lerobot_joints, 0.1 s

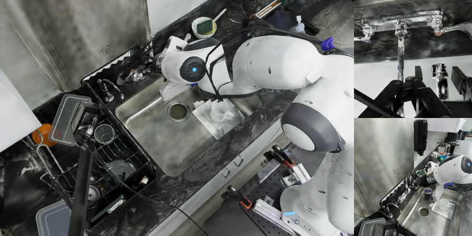R joints 36 20 -33 -118 -68 181 85, 708 108 361, 71 -9 -70, 15 99 2, 43. Camera 146 469 1209, 34 -30 -89, -65 -76 1
{"j1.pos": 35.6, "j2.pos": 20.0, "j3.pos": -33.5, "j4.pos": -118.2, "j5.pos": -68.1, "j6.pos": 180.5, "j7.pos": 84.9, "grip.pos": 51}

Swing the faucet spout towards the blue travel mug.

{"j1.pos": 31.8, "j2.pos": 19.6, "j3.pos": -33.3, "j4.pos": -120.1, "j5.pos": -69.3, "j6.pos": 184.9, "j7.pos": 80.1, "grip.pos": 46}
